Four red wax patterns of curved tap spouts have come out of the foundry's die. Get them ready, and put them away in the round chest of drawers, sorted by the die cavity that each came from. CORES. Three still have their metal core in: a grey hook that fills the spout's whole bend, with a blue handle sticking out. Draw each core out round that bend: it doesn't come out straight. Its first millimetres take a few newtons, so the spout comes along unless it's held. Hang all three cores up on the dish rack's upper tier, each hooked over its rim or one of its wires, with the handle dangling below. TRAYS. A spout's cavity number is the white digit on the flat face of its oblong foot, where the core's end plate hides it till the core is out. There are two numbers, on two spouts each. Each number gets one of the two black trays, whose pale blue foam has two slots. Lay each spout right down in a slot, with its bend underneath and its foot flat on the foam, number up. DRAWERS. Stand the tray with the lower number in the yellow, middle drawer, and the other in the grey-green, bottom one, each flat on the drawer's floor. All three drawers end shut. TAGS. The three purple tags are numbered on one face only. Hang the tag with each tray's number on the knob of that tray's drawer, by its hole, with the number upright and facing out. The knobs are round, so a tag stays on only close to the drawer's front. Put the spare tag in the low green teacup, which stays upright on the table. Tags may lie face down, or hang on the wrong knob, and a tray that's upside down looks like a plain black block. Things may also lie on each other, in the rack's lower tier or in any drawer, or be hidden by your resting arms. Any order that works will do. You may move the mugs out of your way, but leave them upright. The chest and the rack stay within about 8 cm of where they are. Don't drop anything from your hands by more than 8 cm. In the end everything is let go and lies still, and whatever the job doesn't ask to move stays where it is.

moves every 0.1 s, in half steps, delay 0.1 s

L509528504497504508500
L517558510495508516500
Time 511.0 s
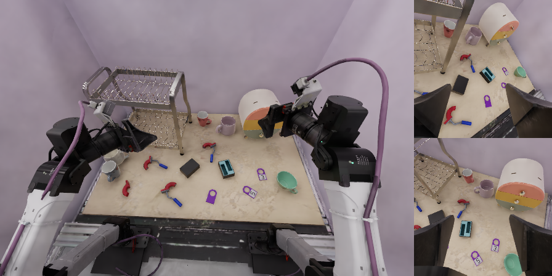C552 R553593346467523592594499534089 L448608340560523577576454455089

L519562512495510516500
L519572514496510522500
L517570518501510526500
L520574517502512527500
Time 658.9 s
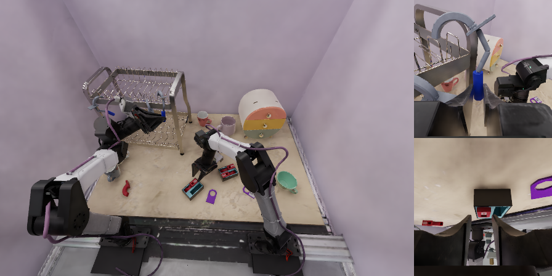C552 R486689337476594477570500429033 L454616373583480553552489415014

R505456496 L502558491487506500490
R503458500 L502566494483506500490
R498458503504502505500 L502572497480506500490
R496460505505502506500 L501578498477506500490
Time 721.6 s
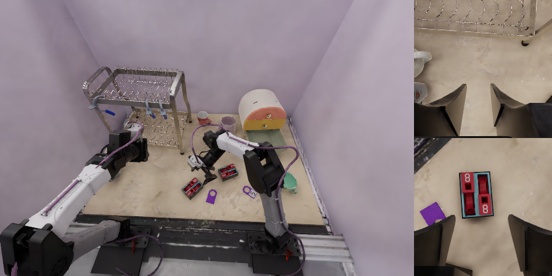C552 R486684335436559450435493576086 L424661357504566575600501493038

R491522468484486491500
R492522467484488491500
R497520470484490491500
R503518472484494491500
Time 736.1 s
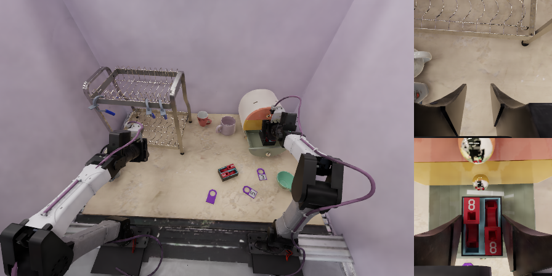C552 R581669392495560580600501505061 L424661357504566575600501493038

R497526500
R497526500
R497524500
R497526500
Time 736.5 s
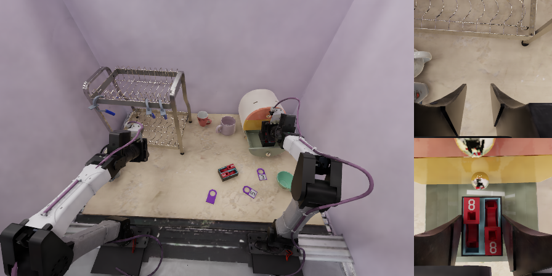C552 R581672393495559580600501505061 L424661357504566575600501493038

R497526498
R497526498
R497526498
R497526498
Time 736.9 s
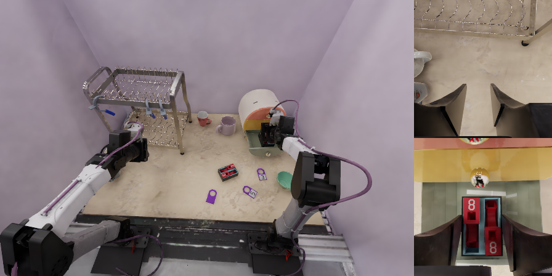C552 R581675393495560580600501505061 L424661357504566575600501493038

R496524499
R497526498
R497526500
R498524499
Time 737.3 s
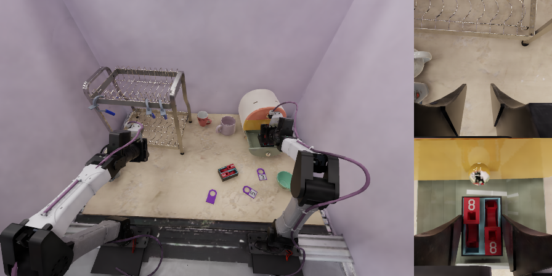C552 R581677393495559580600501505061 L424661357504566575600501493038

R497524500
R497524500
R497524500
R497526500
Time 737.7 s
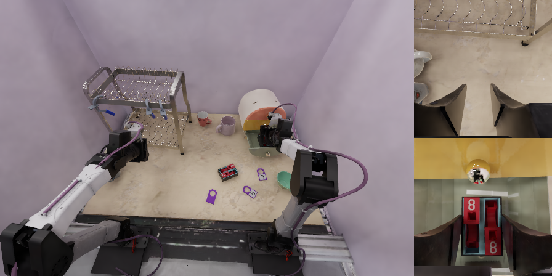C552 R581680393495559580600501505061 L424661357504566575600501493038

R496526502
R496524502
R496524502
R497524500
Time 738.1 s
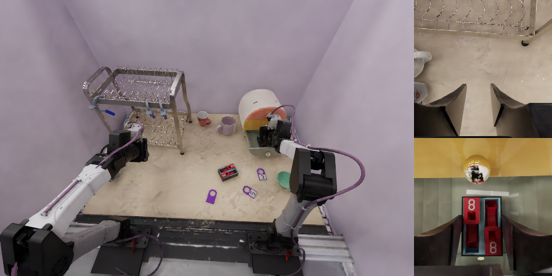C552 R581682394495559580600501505061 L424661357504566575600501493038

R497524500
R493524500
R491526498
R491524498
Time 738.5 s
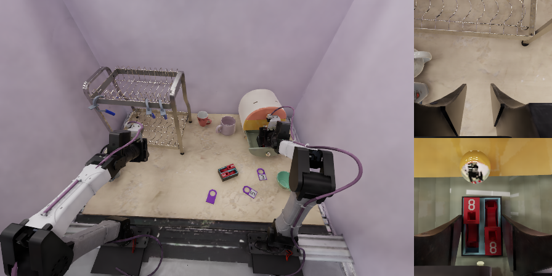C552 R581684394496559581600501505061 L424661357504566575600501493038

R492526494
R492526491
R491528488
R491528488
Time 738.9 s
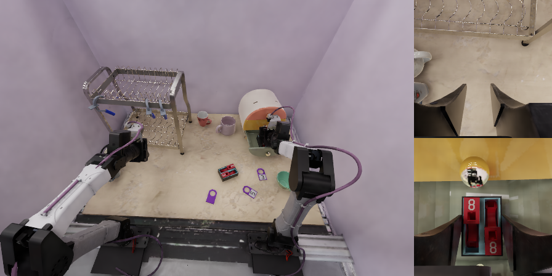C552 R582684396496557582600501505061 L424661357504566575600501493038

R491528488496498499490
R492528487496498499490
R500500500500500500490
R500500500500500500490
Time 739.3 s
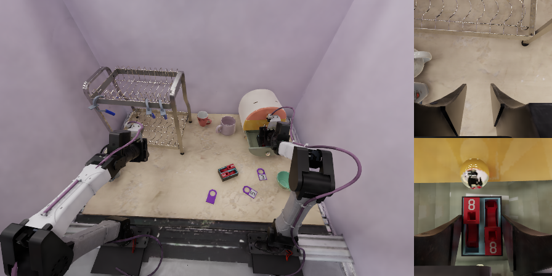C552 R582684396496555583600501504061 L424661357504566575600501493038

hold
hold
R500498500500500500516
R500498500500500500516
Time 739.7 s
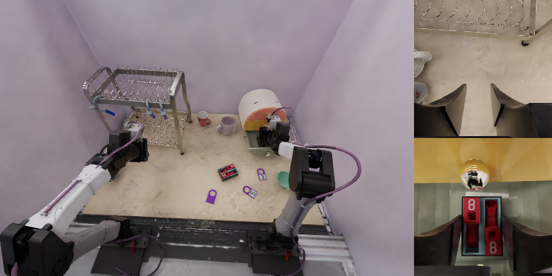C552 R582684396496555583600501504062 L424661357504566575600501493038

R500498500500500500513
R500494500
R500494500
R500494500
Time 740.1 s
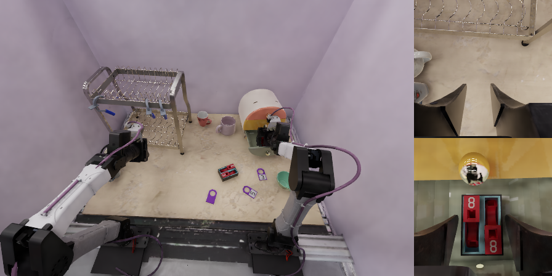C552 R582685396496556583600501504076 L424661357504566575600501493038

R500494500
R500494500
R500494500
R500474493
R500454483
R504434475
R509414472
R509404464510500500500
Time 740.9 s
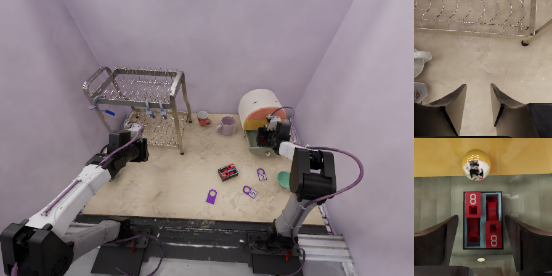C552 R581682393496557582600501504076 L424661357504566575600501493038

R508408456514500501500
R508420439519498502500
R506434422523496502500
R506448429523496502500
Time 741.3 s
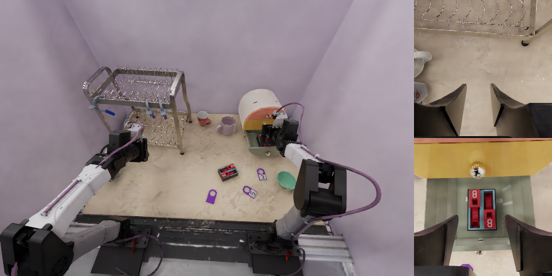C552 R582669384497552586600501503076 L424661357504566575600501493038

R503460432527496500468
R501468436530494500468
R499480434528494499477
R499498442528496499500
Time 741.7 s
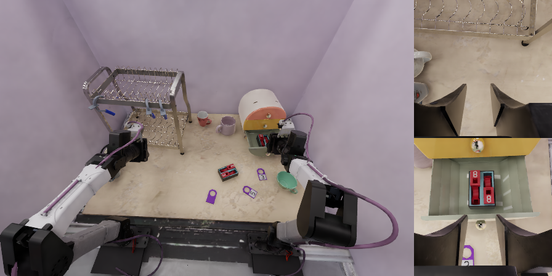C552 R583669370496546589600502503044 L424661357504566575600501493038

R499510454531496498500
R497510470527494498500
R500520490527496498500
R503516510528496496500
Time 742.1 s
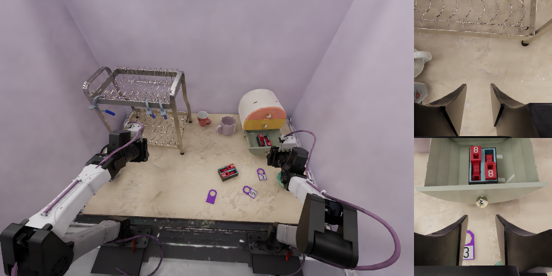C552 R582676362496542591600503504044 L424661357504566575600501493038

R502522521528496496500
R502530521521496498500
R504510525521498498500
R504492528522498497500
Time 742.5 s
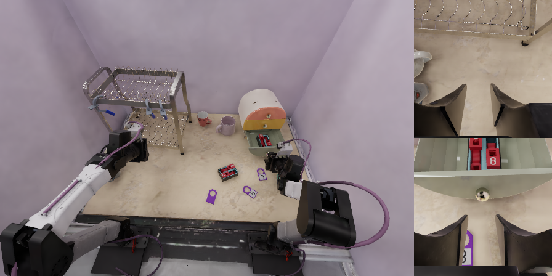C552 R582685362495538592600502505044 L424661357504566575600501493038

R500482530522498497500
R498484526517498498500
R495486526513498500500
R494484528510498500500
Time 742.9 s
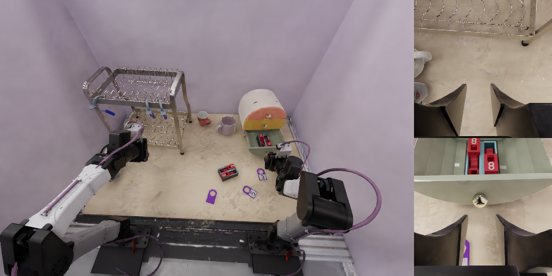C552 R583686365495533594600501505044 L424661357504566575600501493038

R496484535510498500500
R500480540511500498500
R502474547511500498500
R502470547512500497500
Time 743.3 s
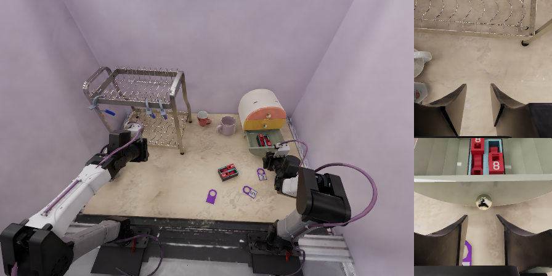C552 R581688367493533594600502507044 L424661357504566575600501493038

R504472551511502498500
R506476552510502497500
R505480564508502499500
R504482575508502499500
